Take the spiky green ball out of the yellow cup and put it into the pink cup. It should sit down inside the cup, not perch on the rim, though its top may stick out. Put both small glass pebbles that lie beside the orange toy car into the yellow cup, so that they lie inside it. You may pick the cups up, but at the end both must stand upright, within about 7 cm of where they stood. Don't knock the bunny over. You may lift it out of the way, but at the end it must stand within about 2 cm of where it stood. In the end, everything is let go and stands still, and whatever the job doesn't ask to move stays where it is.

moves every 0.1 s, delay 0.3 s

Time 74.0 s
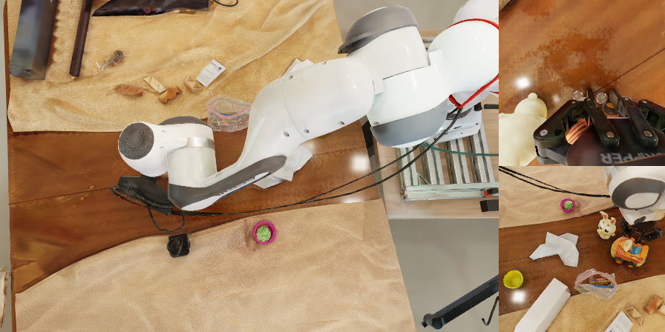C578 R443744296498600501409498541033e552631315

R501502500
R502502500
R502502500
R502502500
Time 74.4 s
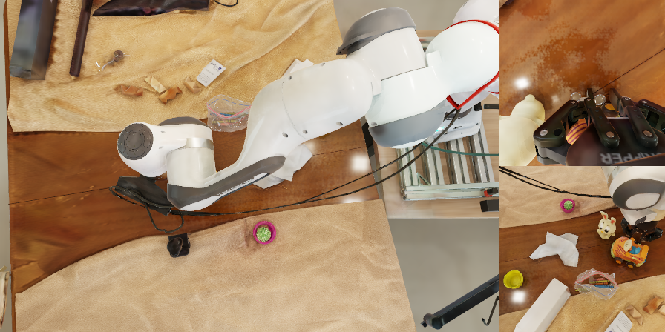C578 R442744296498600501409498541033e552632315

R502502500
R502502500
R502502500
R502502500
R502502500
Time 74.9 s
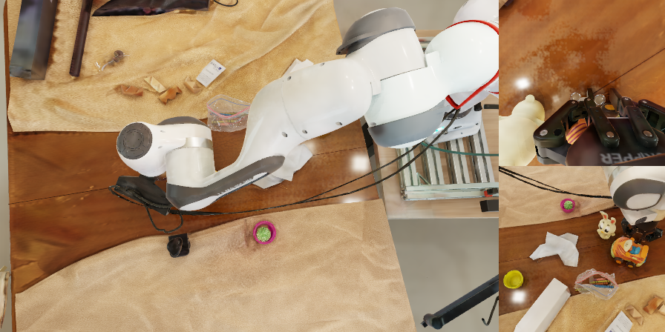C578 R442744296498600501409498541033e552632315

R502502500
R503502501
R504502502
R504502502500499500467
R504502502500499500467
R504500502500499500470
R503501503500500500481
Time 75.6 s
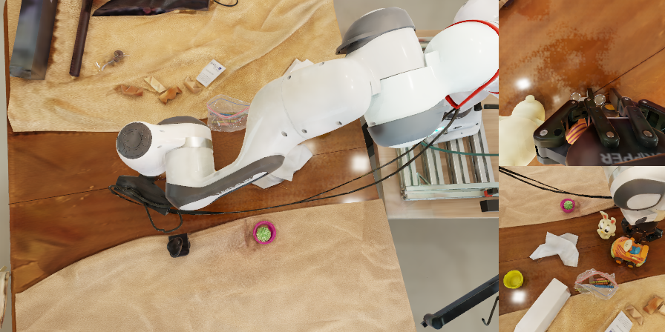C578 R442744296499600501409499542032e551632315

R502501503500500500482
R502501503500500500482
R502501503500500500482
R502501503
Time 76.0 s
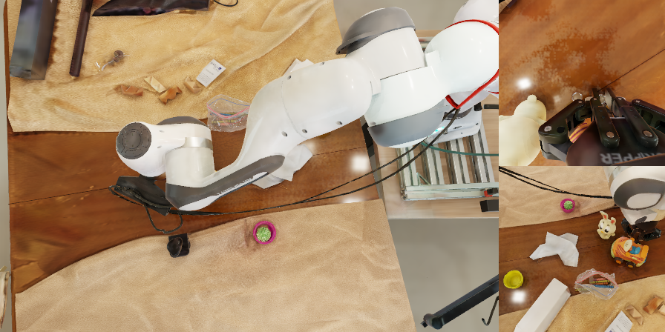C578 R442744295499600500409499542018e552632315

R502501503
R502501503
R502501503
R502501503
R502501503
R502501503
R502501503
R502501503
R502501503
R502501503
R502501503
R502499501
R502498500
R502496499
R502494499
R502491499
R502488498
R502488498
R501488498
R500488498
R500488498
R500488499
R500488498
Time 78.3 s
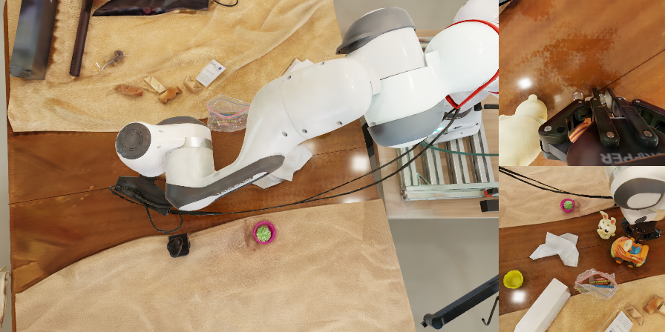C578 R443744295500600500409500542018e552632315

R500488499
R501490499
R502494500
R503498501
R503501502
R503503502
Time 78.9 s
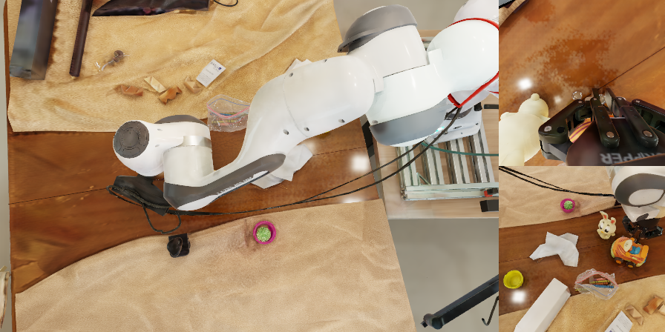C578 R442741295499600500409499542018e552631315

R503502502
R502501502
hold
R499499502
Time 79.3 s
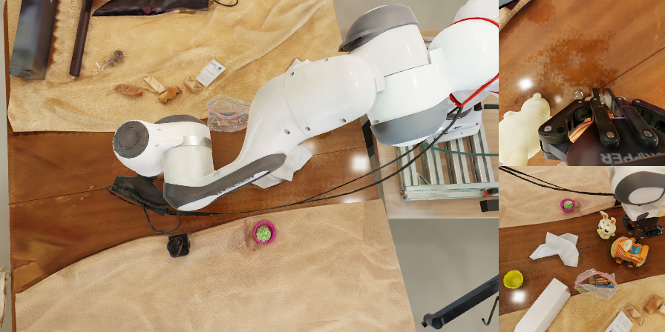C578 R442741294500600500409500542018e552630315

R498499501
R498500501
R498500501
R498501500
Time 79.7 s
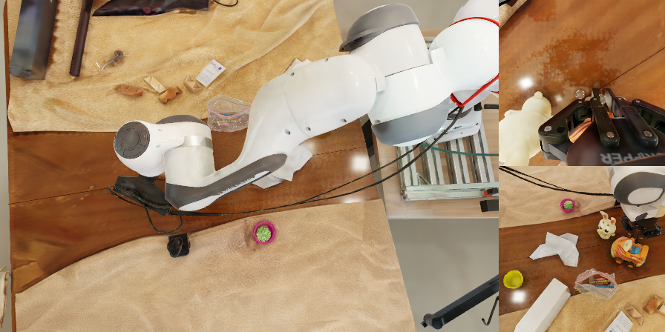C578 R443741295500600500409500542018e552630315

R498501500
hold
hold
hold
R499490498
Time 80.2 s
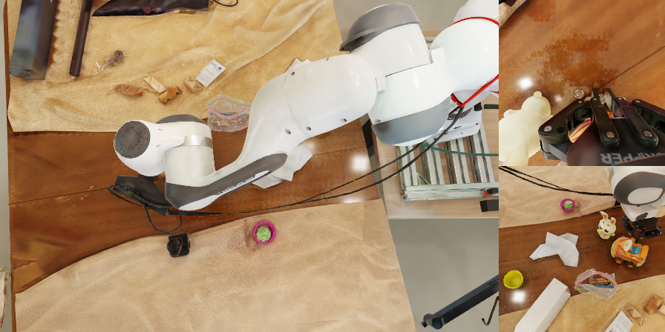C578 R443741295500600500409499542018e552630315

R498480497
R500458503
R504440509
R523437520500499498490
R541440527500499497490
R556458526499497496490
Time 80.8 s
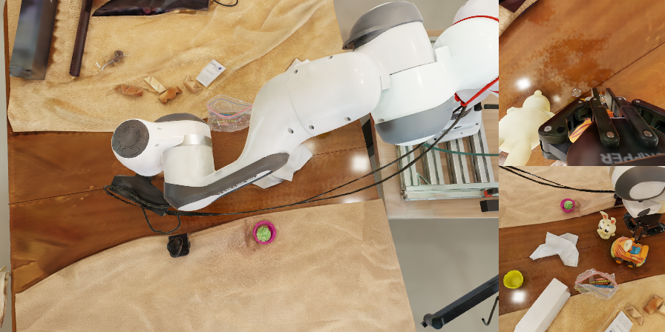C578 R441736295497600501409497541018e554627315

R563473522499496495490
R564484517499495496490
R549492511499496498490
R547495510499495499490
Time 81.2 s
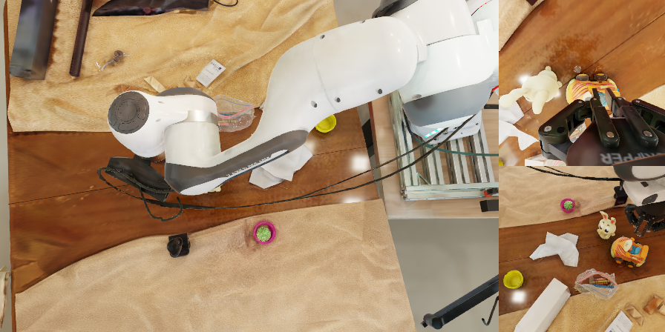C578 R448719302498600502409497542018e561614318

R547496511499495499490
R550495514499494499490
R540494511498495499490
R541493511498495499490
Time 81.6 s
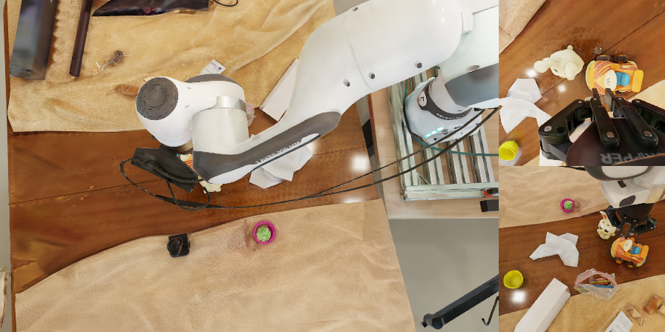C578 R462717306501600502409500541018e570602321

R542493512498494499490
R546494513499494499490
R537494510499495500490
R538494510498495500490
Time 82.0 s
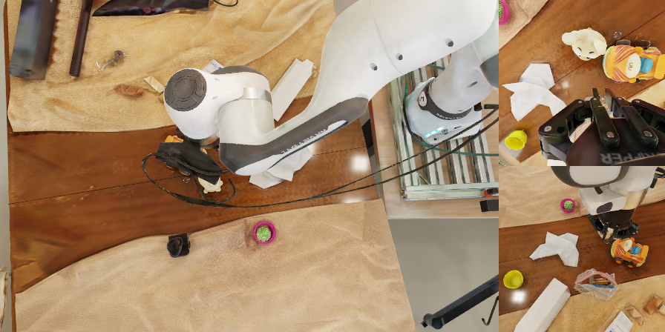C578 R474717310503600502408502538018e577595324

R539494511498494500490
R543495514498494500490
R534495511499495500490
R536494511498495500490
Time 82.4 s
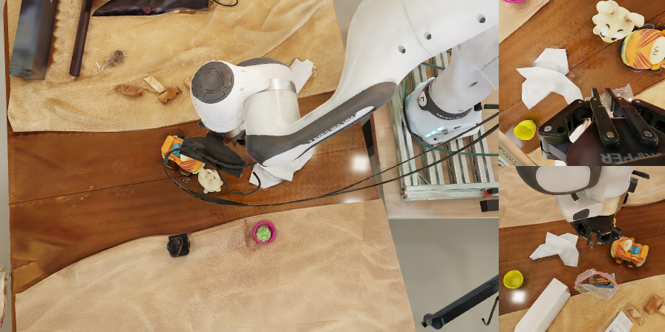C578 R486717313504600502407503536018e584590329

R537494511498494500490
R541495513498494500490
R532495511498495500490
R534494511498495501490
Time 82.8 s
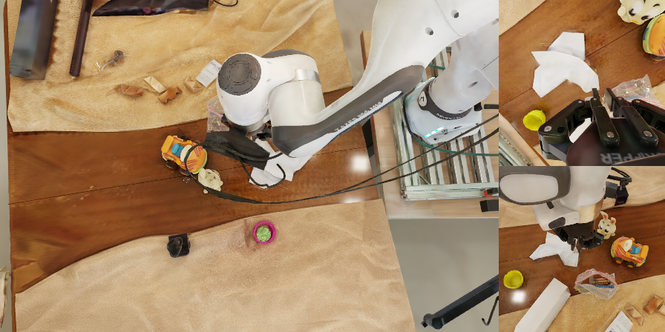C578 R498717317506600502406505533018e591586334

R535494511498495501490
R540495513499495500490
R531494511499496500490
R531494512498496501490
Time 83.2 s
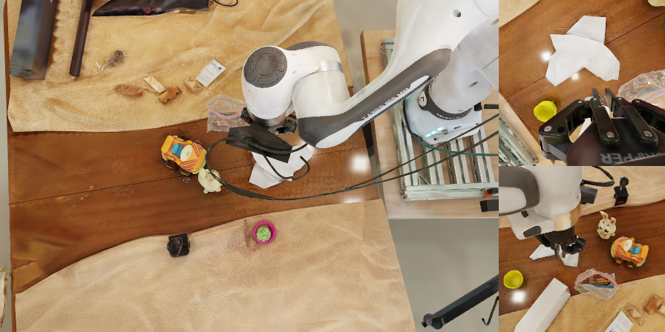C578 R509718321507600502405506529018e599582339

R532495513498497501490
R537496516499497501490
R529496514
R529499513499498501490
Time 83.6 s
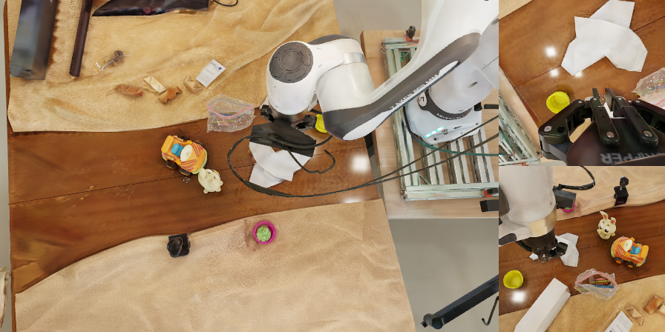C578 R521719324509600502403508524018e606580345

R529504513
R531508514499499501490
R524506513
R518508511
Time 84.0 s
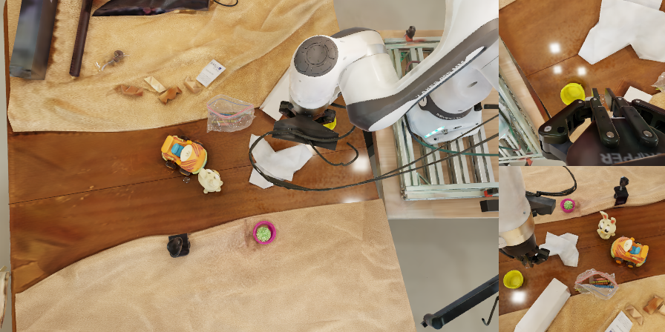C578 R532721327510599502403510521018e614579350

R511508509
R507509509
R505509509500500502490
R502507509
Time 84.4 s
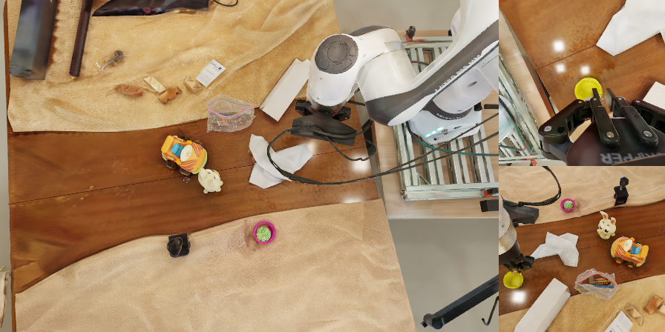C578 R542725330511599502403511520018e618579353

R499506508
R497504508
R495504508
R495504509
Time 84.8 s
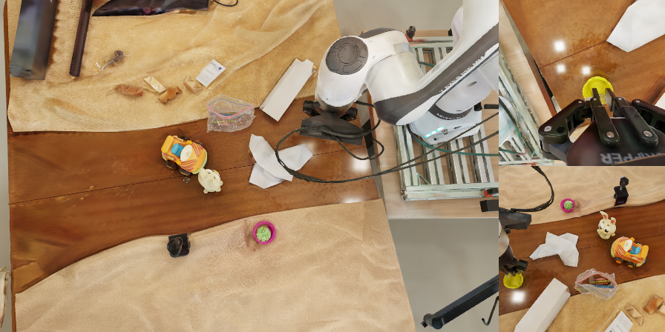C578 R547729331511599501402510519018e619579353

R495505509
R493503509
R491502509
R489500508
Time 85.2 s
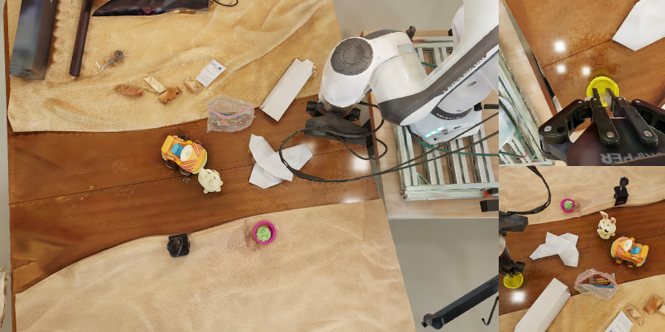C578 R549730332510599501402510519018e619579354

R489499508
R488499508
R488499508
R489499507
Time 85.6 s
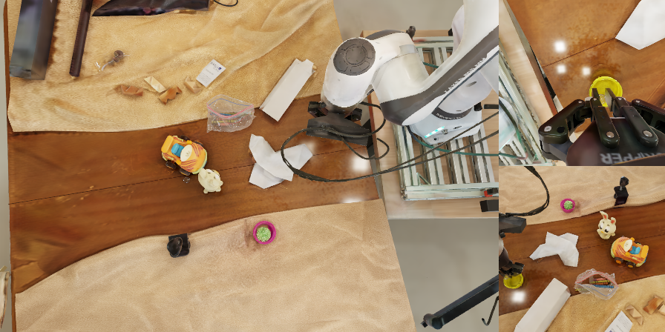C578 R550731332510599500402510519018e619579353

R491499505
R493500503
R496500501
hold
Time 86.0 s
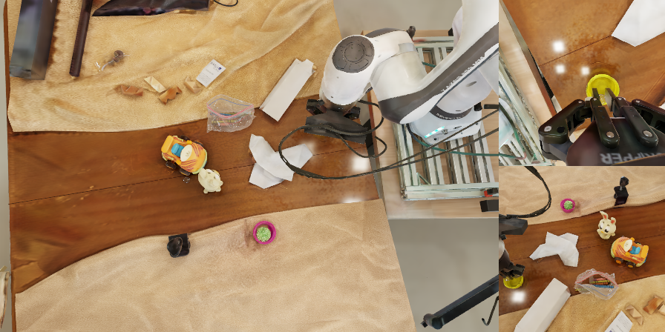C578 R549731333509600501402509520018e618579353

hold
hold
R502499499
hold
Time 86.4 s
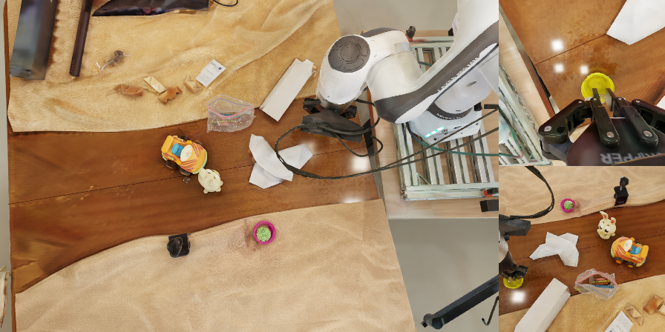C578 R547731334509600502402509520018e617579352

hold
hold
hold
hold
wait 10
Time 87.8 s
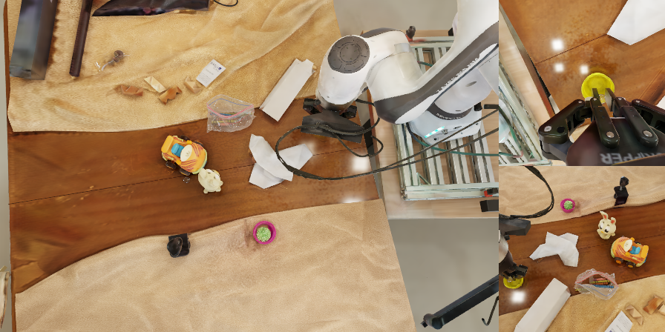C578 R547731334509600502402509519018e617579352

hold
hold
hold
R498506500
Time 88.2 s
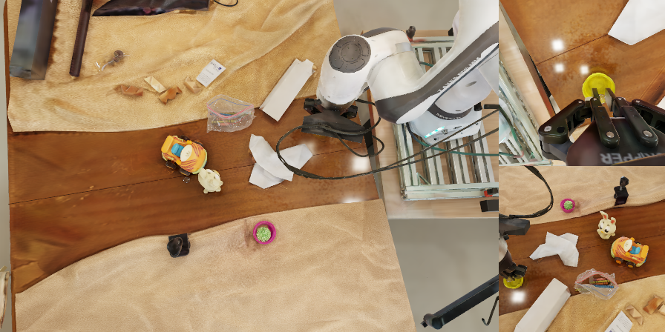C578 R547731334509600501402509519018e617579352

R498511499
R498516499
R497521500
R497523500
R497522500
R497518499
R497515499
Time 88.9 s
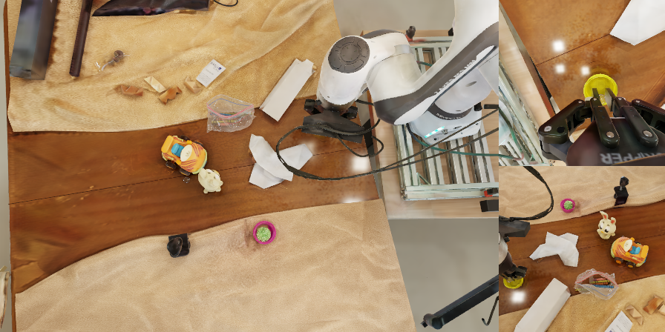C578 R548733334510600501402510520018e615579351

R497510499501499501514
R498508499500499501506
R497506498500499501506
R497506498
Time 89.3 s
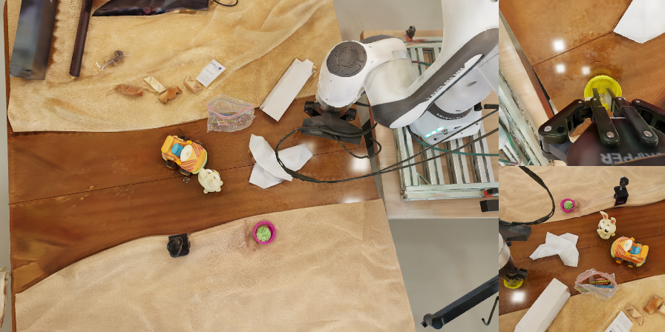C578 R549737334510599501403510520018e611580349

R497500498
R498494499
R498481499
R499468499
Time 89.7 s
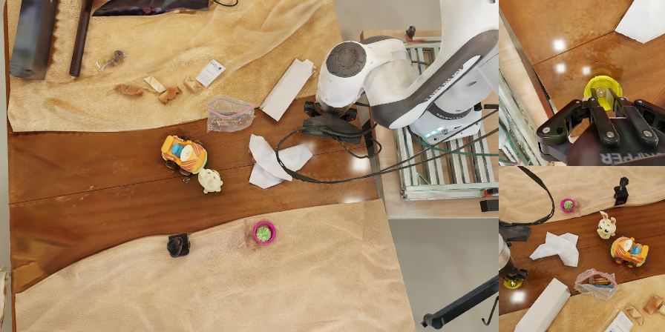C578 R549737334511599501402510519023e611580349

R493453497501502502500
R485443495501504503500
R468442489501507504507
R453445484502509504507
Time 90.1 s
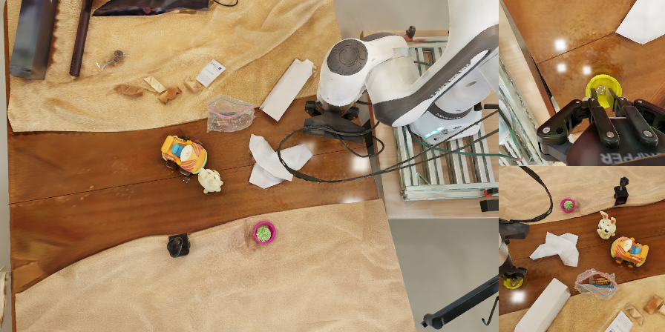C578 R549733334512599501402511518023e615579351

R448460481502510503505
R447475479502510501500
R448487478502510499500
R460497484503508498500
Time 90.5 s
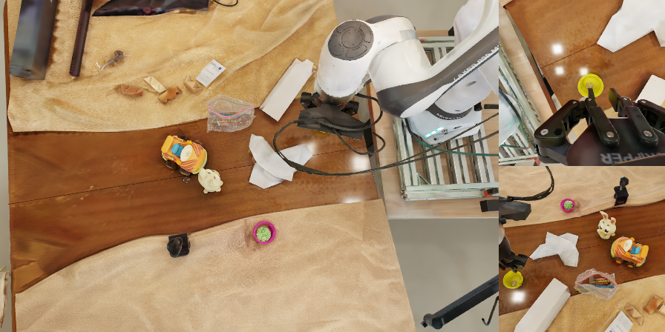C578 R542717331508600499403507523031e627580356

R459500483503508498500
R456500482503508498500
R451498479503509499500
R459499483503507499500
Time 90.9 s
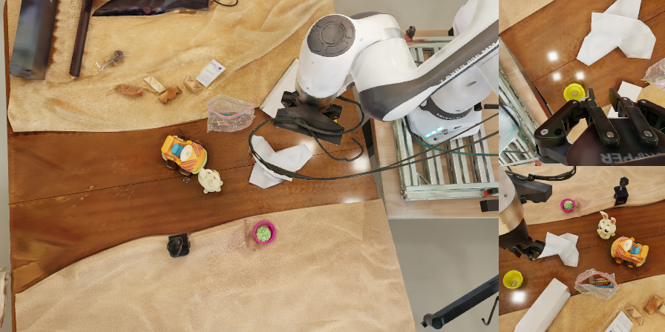C578 R530710325505600498405506530031e623579353

R458499482503507499500
R456499481503508499500
R451497479502509499500
R459499482502507499500
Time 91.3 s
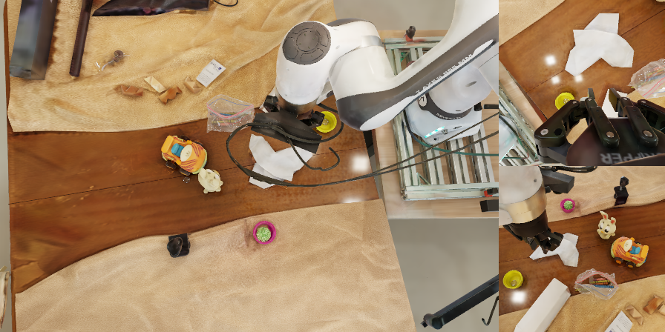C578 R519708321505600498406505535031e614579348

R457500482502507499500
R455500481503508499500
R450498478503509499500
R458500481503508499500
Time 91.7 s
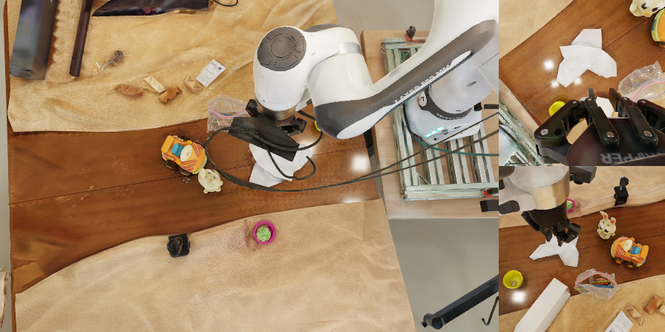C578 R509705317504600498408504540031e607580344

R456502480502508499500
R454503480502508500500
R449501478502509500500
R458503482503507500500
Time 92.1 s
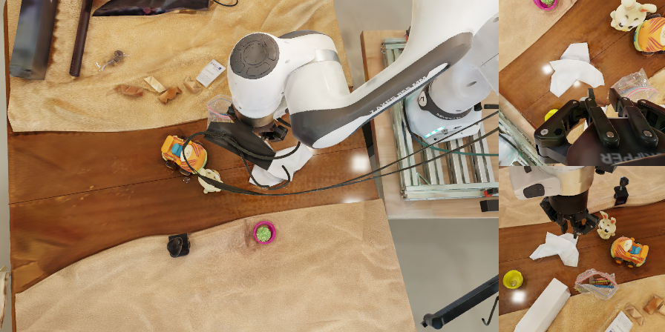C578 R499702312503600498411504545031e600582340

R456504480503507499500
R454505479502508499500
R448505477502509500500
R456506481502508500500
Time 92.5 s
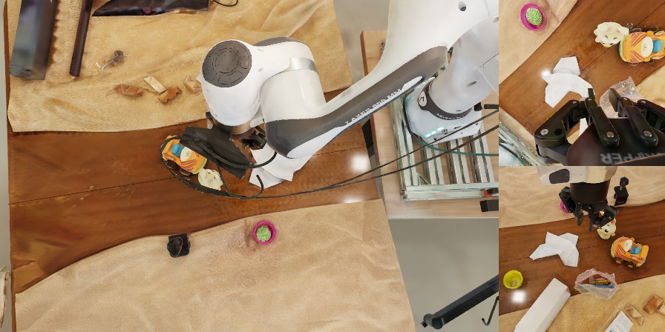C578 R489700308502600498413503550031e593585335

R455509481503507500500
R453511480502508500500
R448511477502508500500
R456512481502507500500
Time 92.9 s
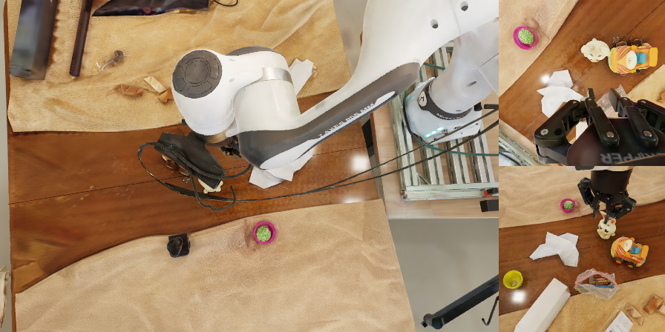C578 R478699303501600498416502554031e586589331

R455519481502507499500
R454525481502507499500
R449529480502508500500
R458526483502506500500
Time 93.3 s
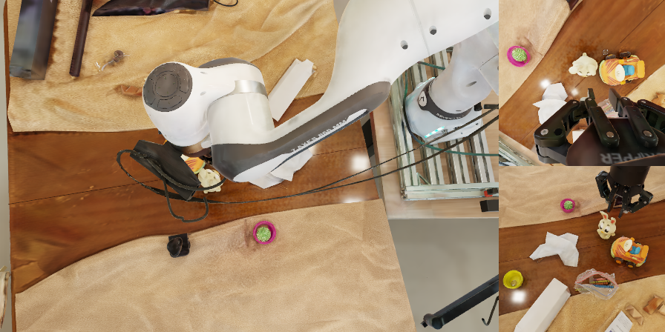C578 R468699298501600498419502558031e578594327

R463535485502506500500
R468542486502505500500
R470547486502505500500
R474541488502505500500
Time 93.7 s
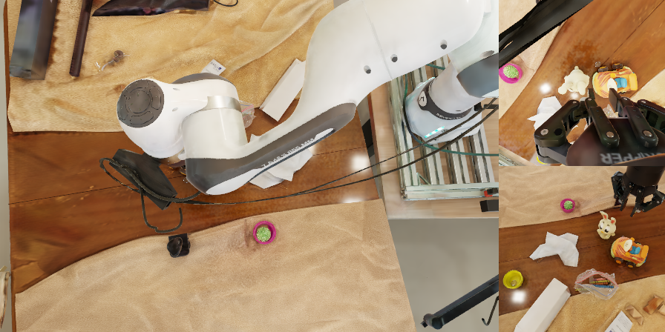C578 R458703294500600498421501562031e570602323

R479540490501504501500
R483537492501503501500
R485534493501503502500
R487531493501503502500
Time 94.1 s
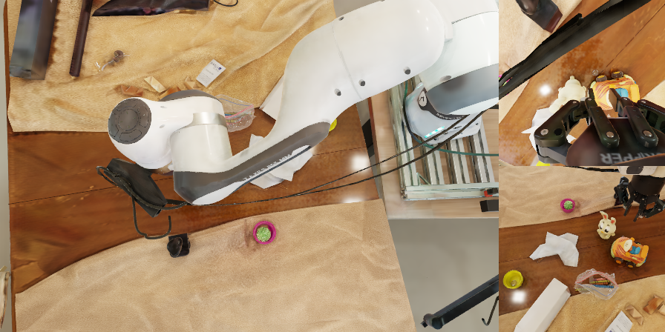C578 R453712292502600499423502563031e563609320

R488528493501503502500
R488525493500503502500
R489523494500503502500
R489522494500503502500
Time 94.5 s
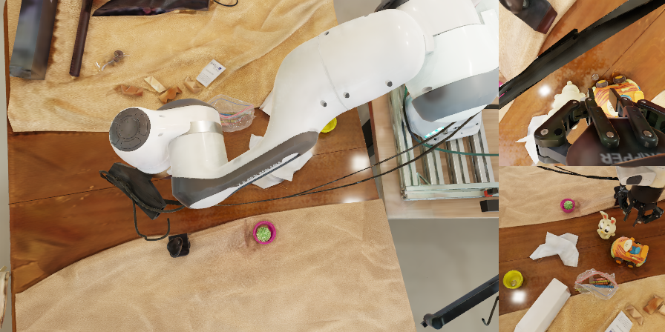C578 R452719292502600500423502564031e560613319

R489521494501502502500
R489522494501502503500
R489519493501502503500
R490517494501502502500
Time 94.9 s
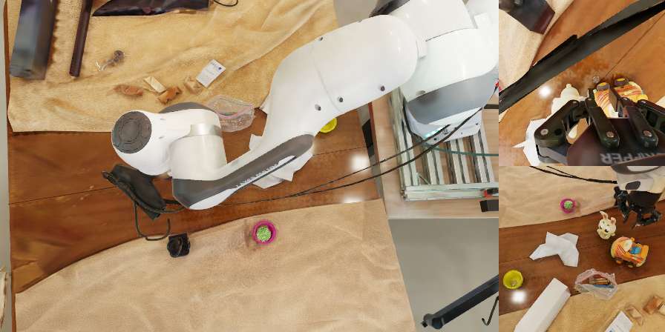C578 R451723291503600499424503564031e559615319

R491514494501502502500
R491513494501502502500
R491512494501502502500
R491512495501502502500
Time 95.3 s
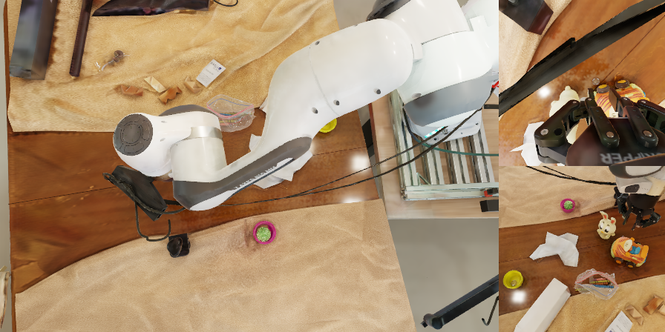C578 R451725291502600499423502564031e559616318

R492512495
R494509497
R496505498
hold
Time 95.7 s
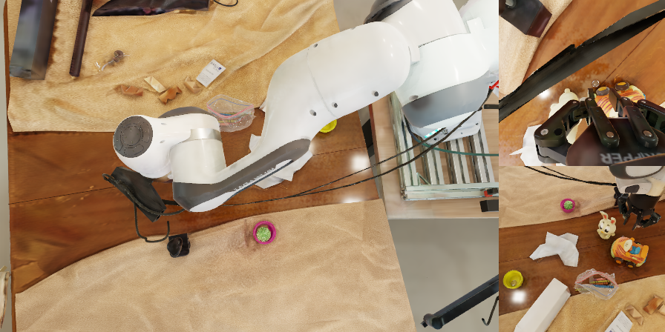C578 R450726290501600499424502565031e558617318

R500497500
R501496501
R502497502
R503498502
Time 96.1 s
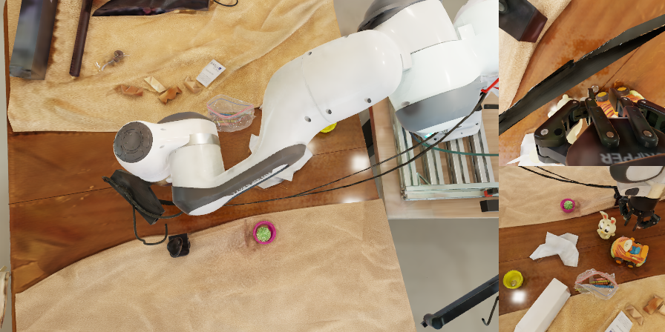C578 R448729289500600500425501566031e557620317

R503499503
R503499503
R503499503
R503499502
R504499502
R504499501
R504499502
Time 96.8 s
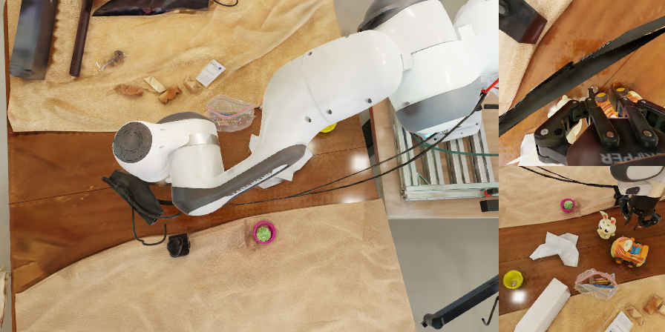C578 R448728289500600500425500566031e557620317

R504499502
R503499501
R502499501
hold
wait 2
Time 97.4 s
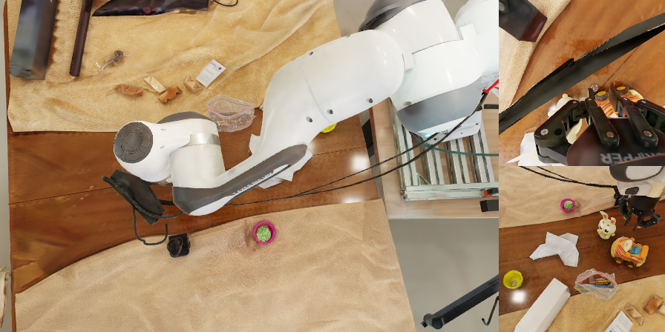C578 R449728290500600500425500566031e557619317

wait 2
R498511498500499501500
R496520497499498501500
R495520497
R493525497
R492526497
